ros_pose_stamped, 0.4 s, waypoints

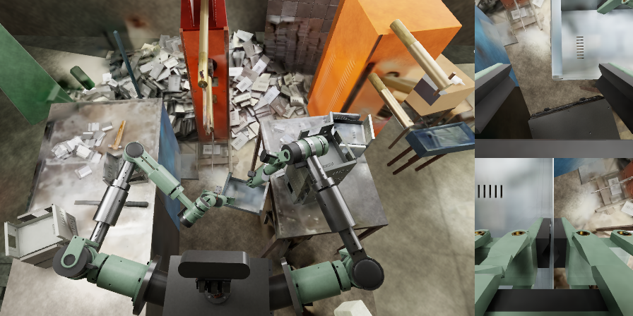R 503 -103 36, 11 38 -92, 97 -25 1, 3. L 386 35 132, 45 -13 -89, -27 -96 0, 75. Camera -104 -48 1385, 49 1 -87, 3 -100 1
right_pose: {position: {x: 0.5034, y: -0.1029, z: 0.0360}, orientation: {x: -0.773, y: -0.601, z: -0.164, w: 0.121}}
right_gripper: {position: 0.0028}
left_pose: {position: {x: 0.3856, y: 0.0353, z: 0.1316}, orientation: {x: 0.963, y: -0.129, z: 0.236, w: 0.034}}
left_gripper: {position: 0.0752}

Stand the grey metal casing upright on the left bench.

right_gripper: {position: 0.0000}
left_pose: {position: {x: 0.4127, y: 0.0254, z: 0.0890}, orientation: {x: 0.963, y: -0.129, z: 0.236, w: 0.034}}
left_gripper: {position: 0.0750}
